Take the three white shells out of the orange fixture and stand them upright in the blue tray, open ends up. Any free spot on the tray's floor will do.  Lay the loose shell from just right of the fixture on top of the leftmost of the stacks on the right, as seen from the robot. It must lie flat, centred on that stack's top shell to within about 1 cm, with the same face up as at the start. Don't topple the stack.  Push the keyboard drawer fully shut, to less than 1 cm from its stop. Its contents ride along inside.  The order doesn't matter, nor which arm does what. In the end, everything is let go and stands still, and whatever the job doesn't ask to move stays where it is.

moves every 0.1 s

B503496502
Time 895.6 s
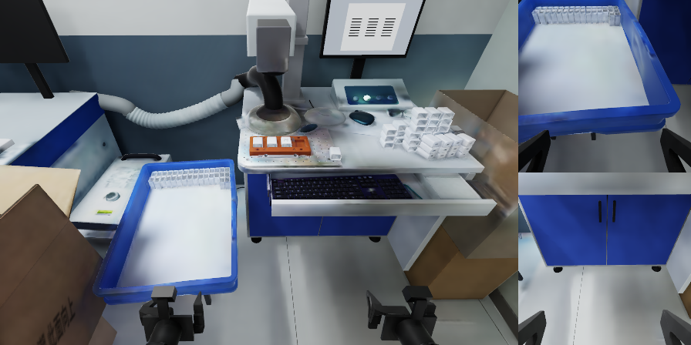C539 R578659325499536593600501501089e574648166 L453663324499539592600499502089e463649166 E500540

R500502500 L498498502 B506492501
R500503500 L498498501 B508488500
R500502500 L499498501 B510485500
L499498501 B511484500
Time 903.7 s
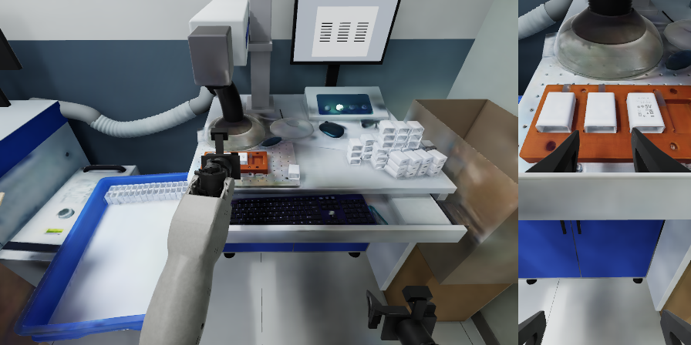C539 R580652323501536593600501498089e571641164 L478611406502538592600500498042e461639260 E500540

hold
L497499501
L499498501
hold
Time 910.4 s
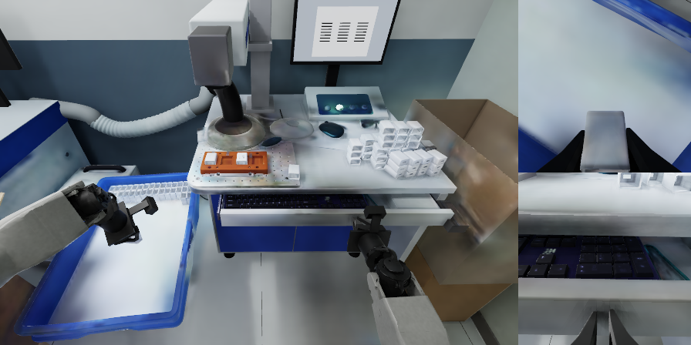C539 R573641372500525597600500500010e573651213 L412649363505596529551522417033e370582248 E500540

R500499511 L487525485492503506490
R500499510 L486525485493503507490
R500499509 L488525485493503507490
R500499508e505499508 L488526485492503507490
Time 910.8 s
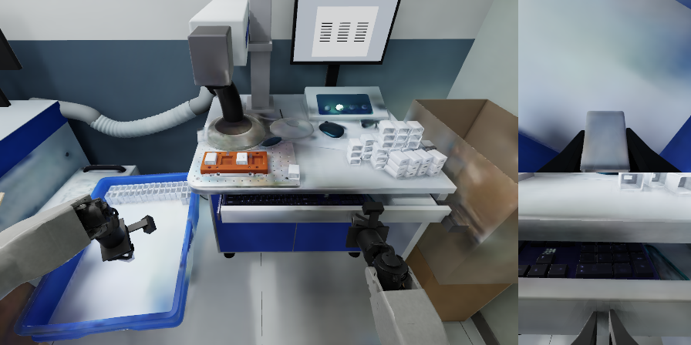C539 R573641375500525597600500500010e573651217 L406661355496598517546517413033e370583248 E500540

R500499508e505499507 L488526486492503507490
R500499508 L490526487492503507490
R500499508 L491527486492504507490
R500499508 L490528487492504508490
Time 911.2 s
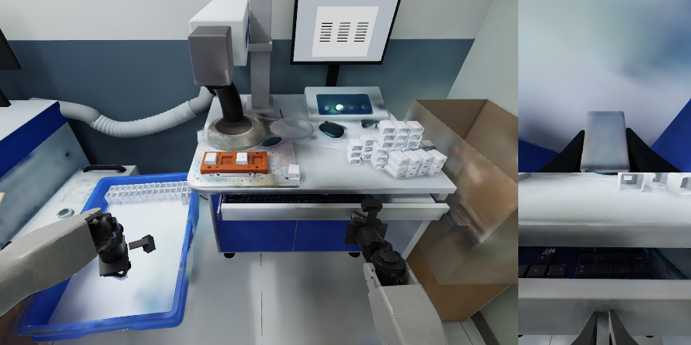C539 R573641378501525597600500499010e574651219 L401672348486599505541510409033e371584250 E500540

R500499508 L491526488492504508490
R500500509 L492524490492504508490
R500499506 L497512497496503505490
R500499506 L499507500498502503490
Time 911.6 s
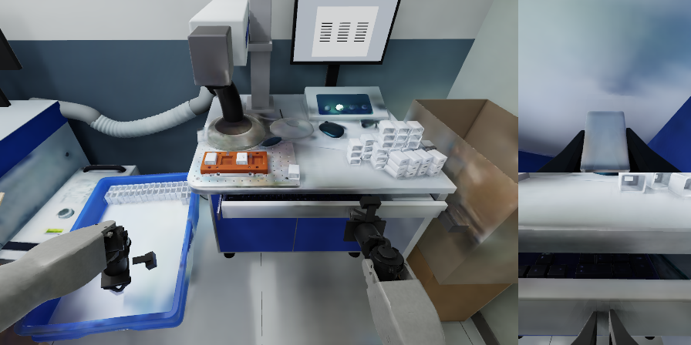C539 R573641380501525597600500499010e574651221 L399681343477597496536505407033e374587253 E500540

R500499506 L498507499497502504490
R500500508 L496509498496503505490
R500499509 L496511497496503505490
R500499509 L499510498496503505490e508510507
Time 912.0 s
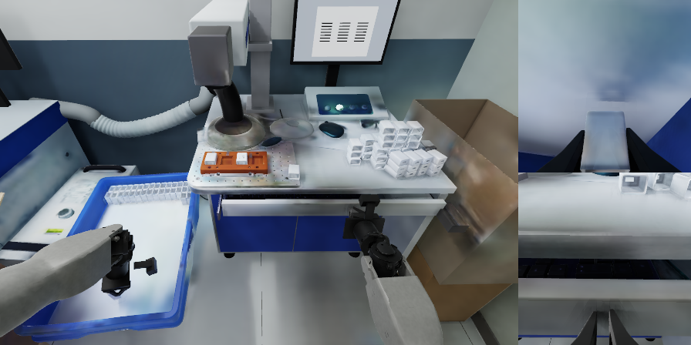C539 R573641382501525597600500499010e574651223 L397685342470595491534502406033e376588255 E500540

R500500508 L500509500495504506490e510511508
R500499505 L501507501497503504490
R500499505 L502509499498502502490
R500500505 L500508499
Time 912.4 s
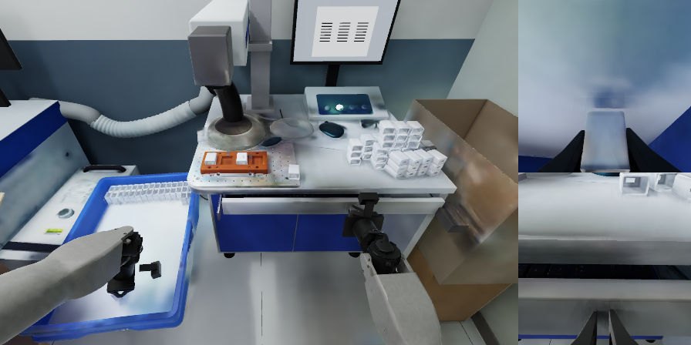C539 R573641384501525597600500499010e574650225 L398687342466593489530500405033e378591257 E500540

R500500506 L499507500499501502490
R500499505 L499508499
R500499504 L499508500
R500500504 L501508501
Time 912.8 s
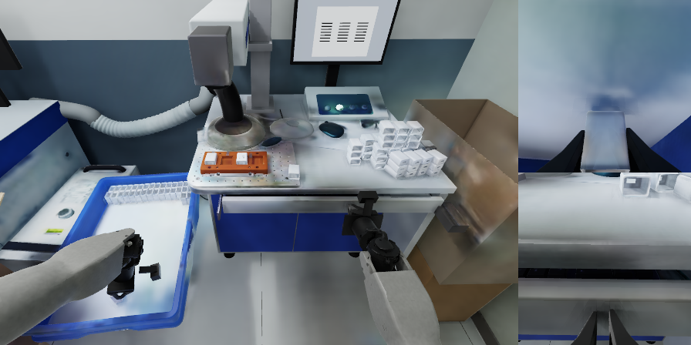C539 R573641385501525597600500499010e574650226 L397690342464593488531500405033e379592258 E500540

R500500504 L501506500
R500499503 L500504499e502507497
Le502505497
L500503498
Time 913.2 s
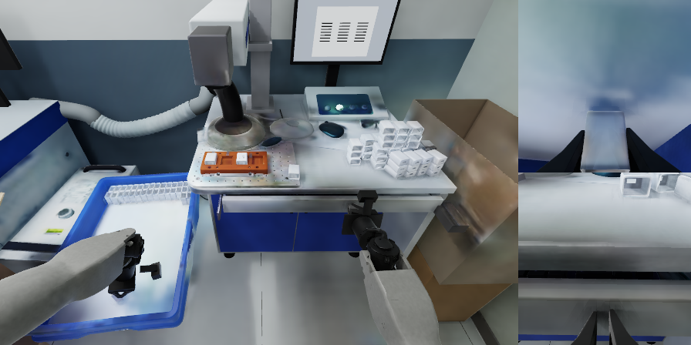C539 R573641385500525597600500500010e574650226 L397690343464593489530501405033e380594257 E500540

L500503497
hold
hold
hold
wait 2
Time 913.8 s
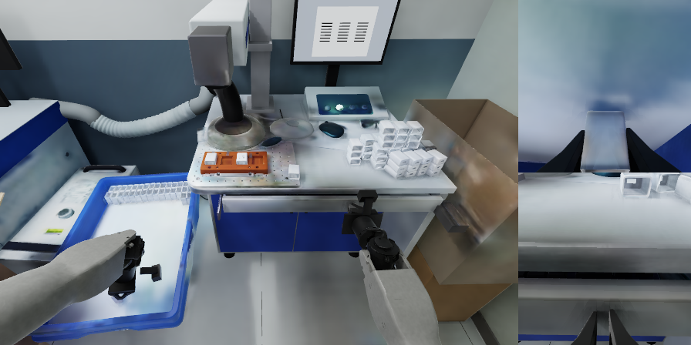C539 R573641386500525597600500500010e574650227 L397691342464593489530500405033e380594257 E500540

R500500503 L500500500500500500528
R500500506 L500500500500500500528
R500500507 L500499500500500500519
R500499507 L500497500
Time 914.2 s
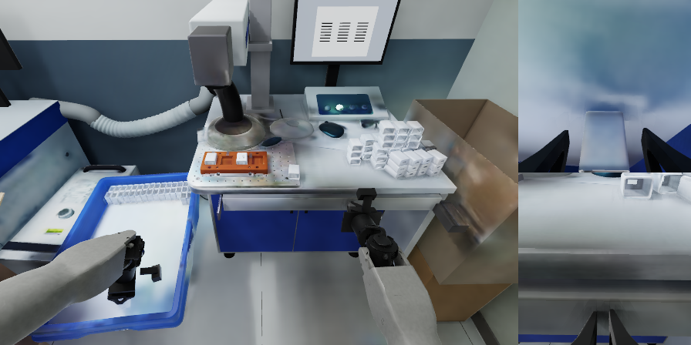C539 R573641388500525597600500500010e574650229 L397691342464593488530500405058e380594257 E500540

R500500505 L500490500
R500500503 L500484501
R500498498501500500500 L500474502502499498500
R500496494 L498465506504498497500e488490488
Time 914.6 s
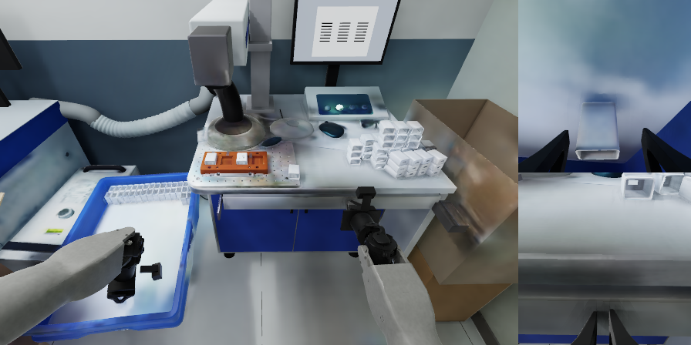C539 R573641389500525597600500500010e574650229 L399685342467594488530499405058e378592256 E500540

R500492490502501500500 L501462509507497493500e487491484
R499489487 L505467509509498491500
R497488485502500499500 L510474503506498490500
R496485485 L511474506506498490500
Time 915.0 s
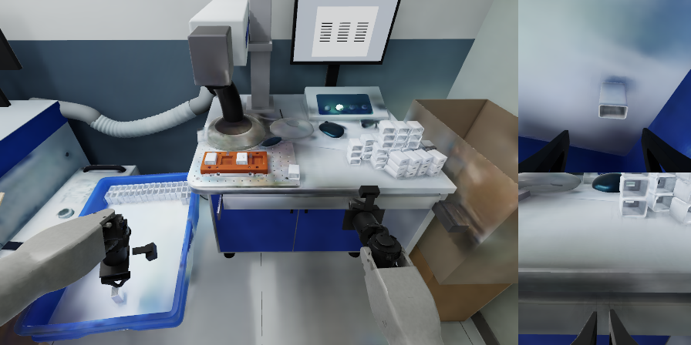C539 R572635385501522598600500499010e573650227 L401671346480598497534505406058e373588251 E500540

R495482487 L512471514508498491500
R493480489501500500500 L514470515508498491500
R492480492501501500500 L515471514507499491500
R490481493 L516473513506499491500
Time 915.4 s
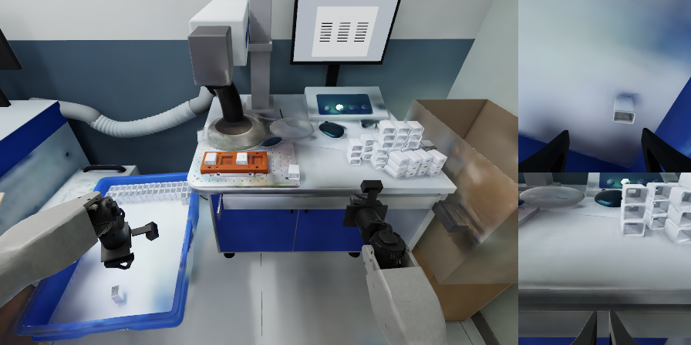C539 R570626382501521598600500499010e572650226 L408659353493599508538510408058e372586249 E500540

R488481495499502500500 L514474514507498491500e500503497
R487479496 L516473516507498491500e501505497
R486478498500502501500e496499508 L518477514506499491500
R485477499e497498509 L520479513506499491500
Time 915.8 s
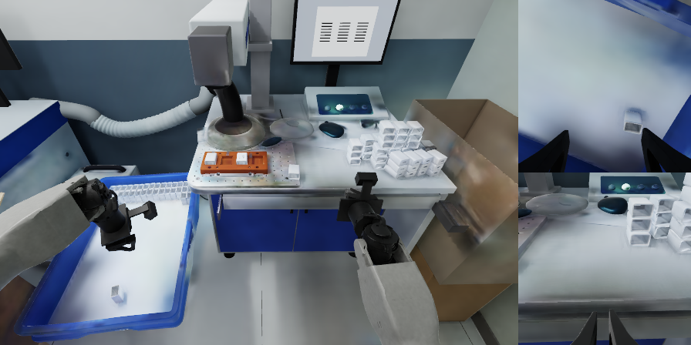C539 R564619380504522597600500496010e569650228 L413647360506598518542514410058e372586249 E500540

R484479499499501500500 L521477515507499491500
R486481500 L519474517507498491500
R484481501498502500540 L519475517507498491500
R479482501498501500540 L521476517507498490500
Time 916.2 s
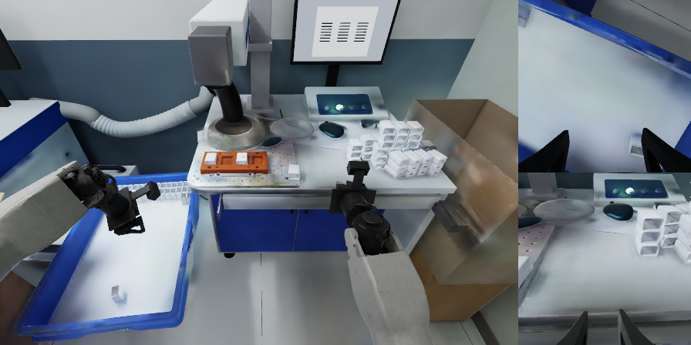C539 R559613381506525597600500494033e565649232 L420636367518594529547518413058e373588250 E500540

R479483502499502500536e494496514 L522477516507497490500
R480485503498502501516e497496515 L522478517507497490500
R480488504497501500506 L522478517507497490500
R484487504 L522479517508496490500
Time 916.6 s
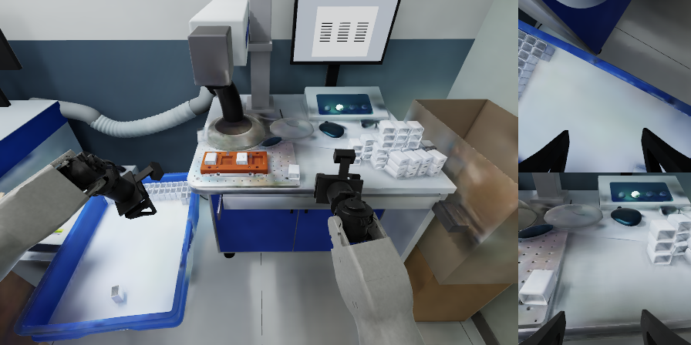C539 R551606382508527596600500491059e561647238 L428626375529587540554520418058e376592252 E500540

R479490504498501500500 L523479518508496490500
R473494504497501501500 L524481517507496490500
R476495506496502501500e492494516 L524481518507495490500
R476496507496502501500e498494518 L525482518508494489500
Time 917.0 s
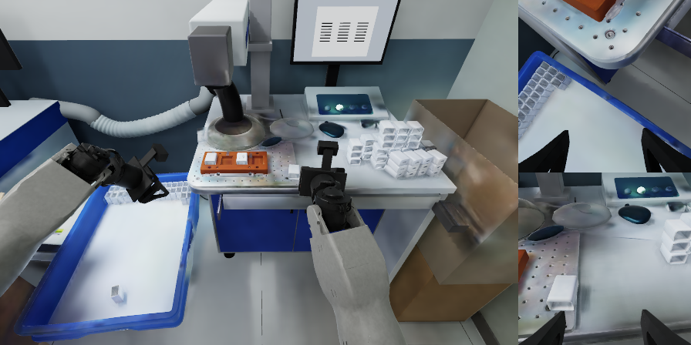C539 R540604384509532594599501490059e554645243 L436617383537576553562522425058e382599254 E500540

R479496509 L526482519508493489500
R487499509497502499500 L528485519508492488500
R486501506497501500500 L529487520508491488500
R485501505498501501500e503496511 L531489519508490488500
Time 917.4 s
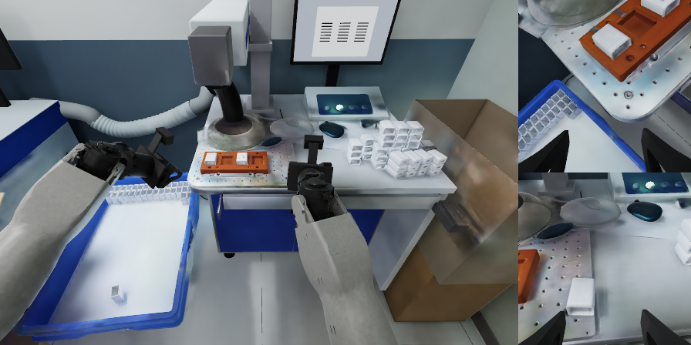C539 R534604387511536593599500488059e552643249 L444609393539562568575521438058e392610258 E500540

R490501504e512497512 L530491519508488488500
R496501505499500499500 L530493519508487487500e542532508
R502502505 L528497518507486488500e545531507
R496503504498501500500 L526499516506486489500
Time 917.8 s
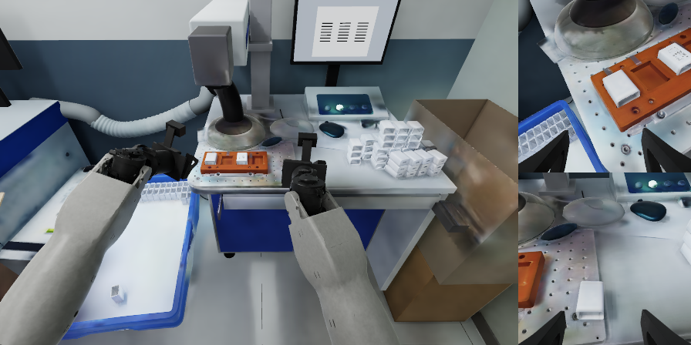C539 R532604389512537592599500487059e554641252 L453606401533548582589515456058e409622260 E500540

R493502504e504497509 L521501514504487491500
R493502505498500500500e507497510 L518503512503488493500
R495502506 L517504509502490494500
R501503507499502499500 L513505507501491495500e525510503
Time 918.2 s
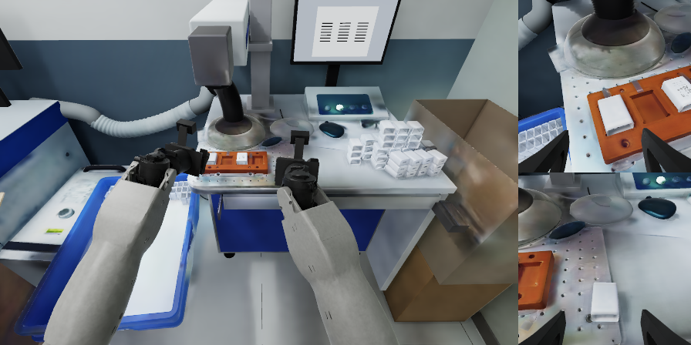C539 R528605391512539591599500488059e555640255 L460606406522541589596508472058e426631262 E500540

R499504506 L510506508501490496500e521507503
R498504506499501500500 L507505508501490496500
R499501503e504498506 L504501506501494497500
R500501503e506498506 L510502504501496497500
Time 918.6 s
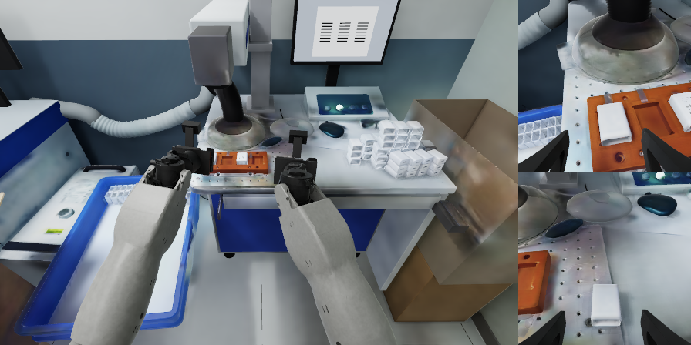C539 R528606394513541591599500486059e554639257 L462607408514539591599504483058e434634263 E500540

R500501504499500500500 L506503504500494498500e511502502
R501503504 L501503505500492498500e511502503
R500503504 L506503505500494497500
R501502504 L506502505501494498500
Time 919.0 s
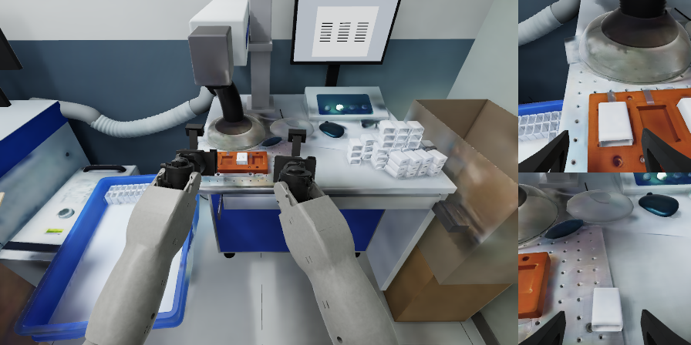C539 R528607395513541590599499486059e555638259 L462610410505539592600501494058e439635263 E500540

R501502504 L508502505501494497500
R501501502e507499505 L504500504501496499500
Re506499503 L503499502e496498503
R503500500 L500498500e491497502
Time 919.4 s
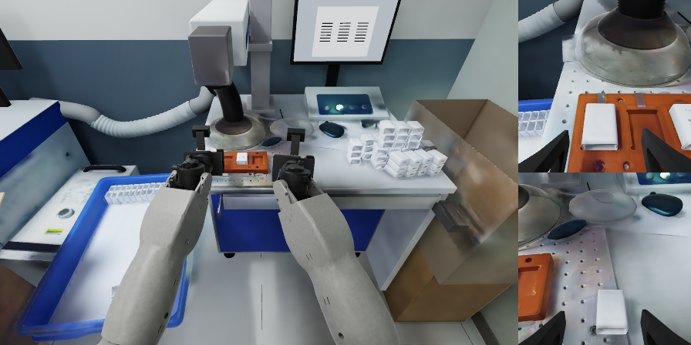C539 R527607396512542590599500487059e556638260 L466611410503539592600499497058e444636264 E500540

R502502500 L494496501
R502502500 L494495501
R501502499 L499496501
L500498501
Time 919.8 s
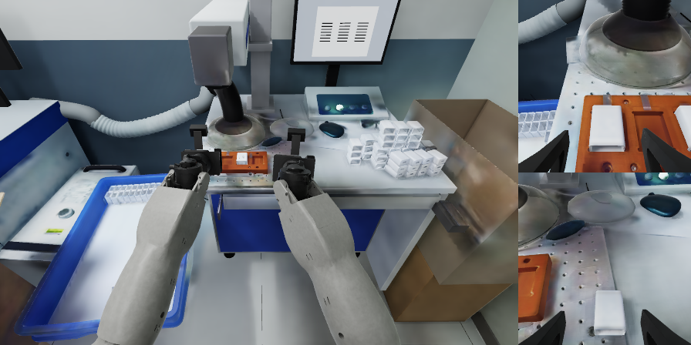C539 R527607396513541590599500486059e556638260 L464611411502538592600500498058e442635264 E500540

hold
hold
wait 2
R503505503 L500502503
R505509506 L501505506
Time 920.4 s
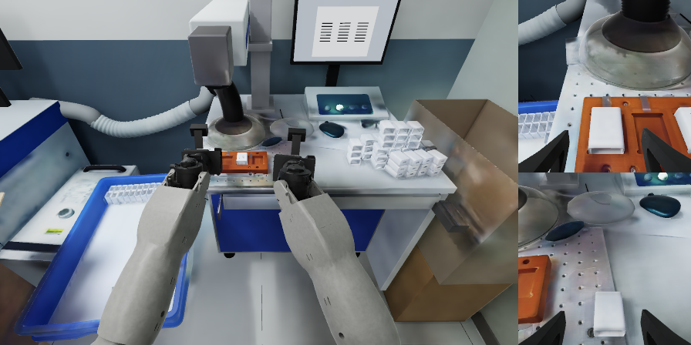C539 R528607397513541590599500486059e557638260 L464611412502538593600500498058e442635264 E500540

R507516509 L501508508
R507520510 L500510509
R505522510 L500510508e491495505
R504521510499499500500 L501510508e490495504
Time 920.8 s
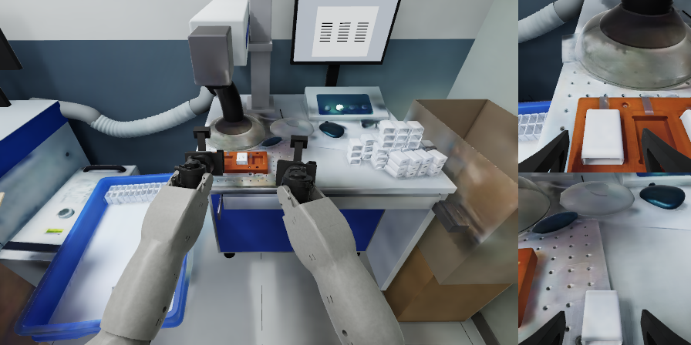C539 R530615401512542590599500486059e560638260 L466615415502538592600500498058e441634266 E500540

R502518509 L498508506
R502515508 L494506506
R501509507e509498505 L499505504
R499505505e508498506 L499504503
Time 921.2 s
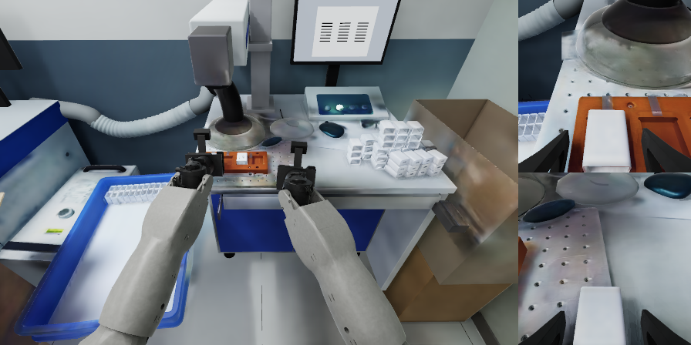C539 R530621403511542590599500487059e562638261 L464617417501538592600500499058e439633267 E500540

R500501503500500499466 L500502501500500500466e493497502
R501499502500500499466 L500501500500500500466e493497501
R500499501500500500480 L498500500499500500480
R500500501500500500493 L499500500499500499493
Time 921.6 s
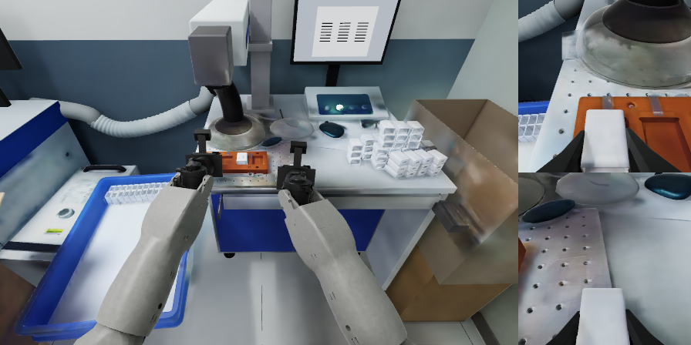C539 R531621404512542590599500487033e563638262 L464617417501538593600500499033e438632267 E500540

R499500500500500500493 L501501500499500499493
R499499500500500500493 L500501500500500500493
R499495500 L500497500
R500493500 L499494500
R500487500 L501487500
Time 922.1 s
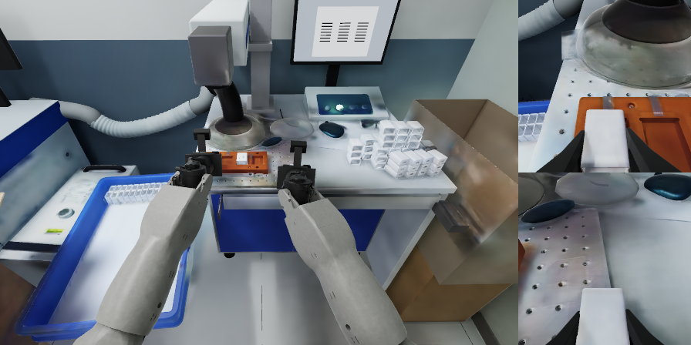C539 R531621404512542590599499487033e563637262 L464617417502539592600500498033e437632268 E500540

R500482500 L501482500
R500476501 L500475500e492492508
R498474501 L499473501e490490510
R497483500 L500482501
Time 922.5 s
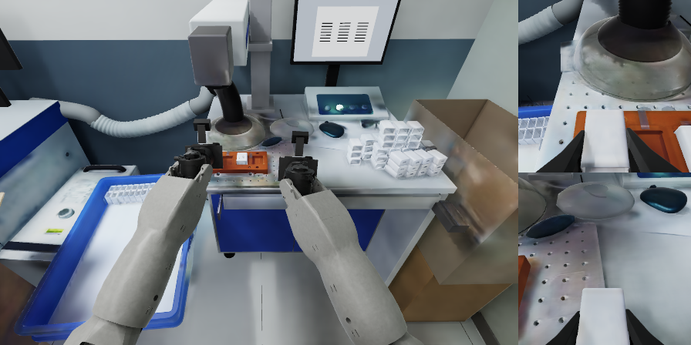C539 R531613404512542590599499487033e562636265 L465609417502538592600499498033e436630270 E500540

R498492500 L497492501
hold
L501502499
hold
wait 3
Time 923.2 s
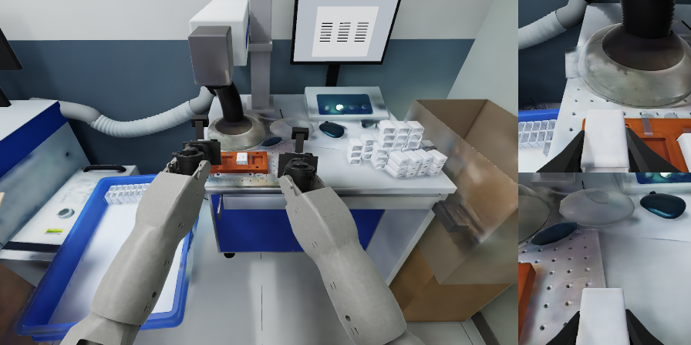C539 R531611404512542590599499487033e562636265 L464607417502538592600500499033e435629271 E500540

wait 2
R500499500 L492499496500502502490
R501498500 L485498493500504504490
R503496500 L472498489500506507490
R504495500 L463497487500507509490e442483485
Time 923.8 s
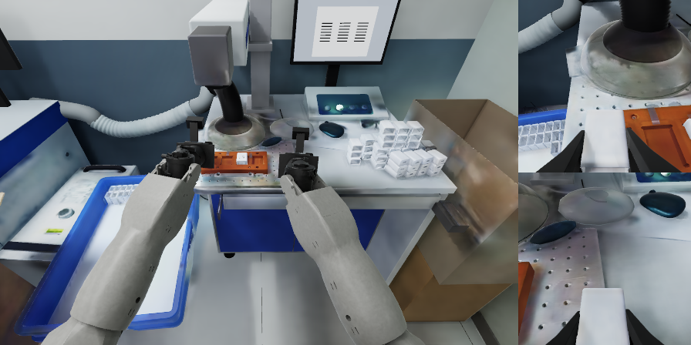C539 R532611404512542590599499487033e562635265 L460607414506539592599505491033e426627268 E500540

R506492501500501500490 L459496485500508511490e435476484
R507491502 L458494485500510512490e434471483
R510489503501502500490 L456493484499512513490e432464482
R510487504 L453493483497512514490e431457481
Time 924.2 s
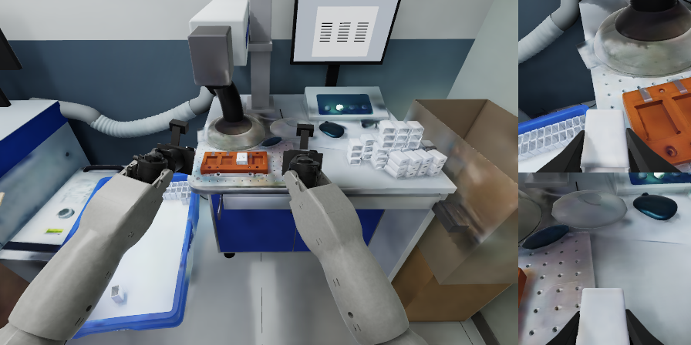C539 R535609405514543589599499485033e562635266 L448608409512542590596517479032e406619263 E500540

R512488505501502500490 L451496481495514516490e431450482
R513489506500502500490 L449494481493516517490e432443482
R515490506500503500490 L447498480491516518490e436438484
R514491506e508496508 L445502479489516519490e442436485
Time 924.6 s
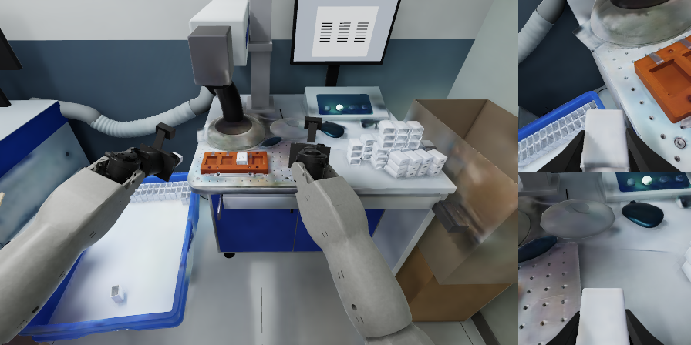C539 R540605407516543589598500482033e562634269 L439609403520550584588527462032e389606259 E500540

R513492506501502500490e509496507 L447509478486516519490e450438487
R515493507 L447514478484515519490e458443490
R517494507500502499490 L450518479484512518490e468452493
R517494508500503499490 L456516482486508515490e479463496
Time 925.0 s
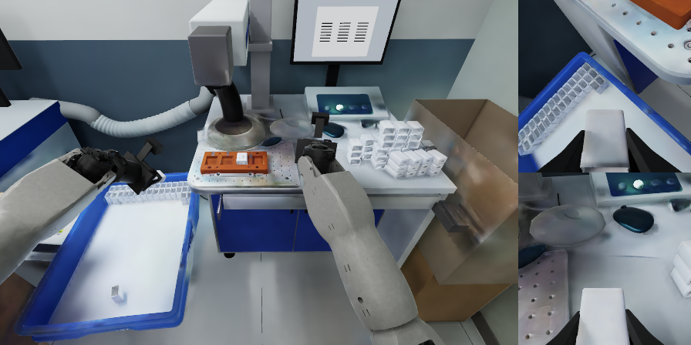C539 R545603409519542589598500479033e565632271 L425619394522572566572534439032e377589256 E500540

R515494508 L467514487489505511490
R514495507501502500490 L479516489490505509490
R516496507 L486523487490505508490
R517497508500502500490 L485524488490504508490
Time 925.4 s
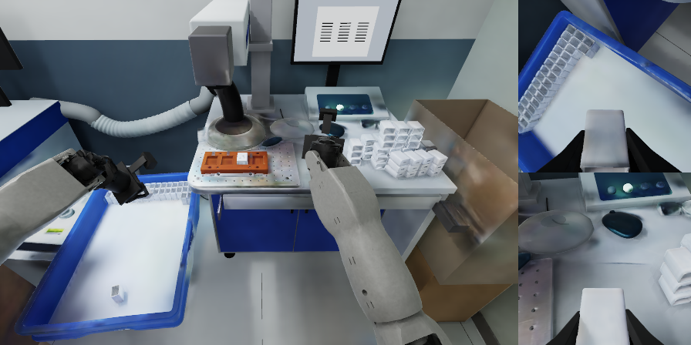C539 R551601411521542588597500476033e566631273 L417629387517584552562532428032e374583256 E500540

R516496508500502500490 L483524487490504508490
R515496507500502500490 L484522488491503508490
R512496506501502499490 L485522489492503507490
R512498506 L485524489491503507490
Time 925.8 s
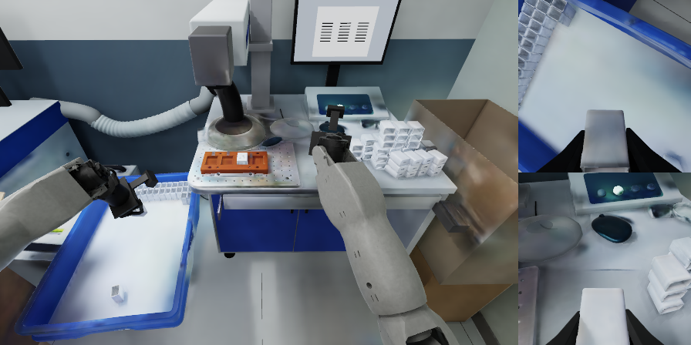C539 R556601414524542587597500474033e568630275 L412641381510592538555527421032e374582257 E500540

R511498506500501500490 L486526487491503507490
R510498505e499498503 L487526488492503507490
R507497504501501500490 L489525488492503507490
R505498503 L490526489492503507490
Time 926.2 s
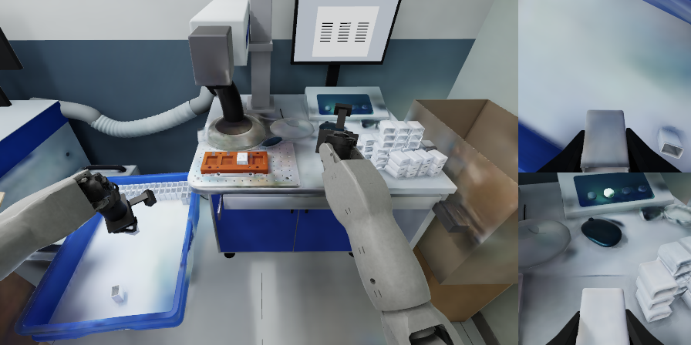C539 R561600415526542587596500472033e569629275 L406653374501597525549521416032e374582258 E500540

R502500502500501500490 L491526489492503506490
R503499503 L491527489492503507490
R503497503 L490527489492503508490
R505497503 L491527489492504507490
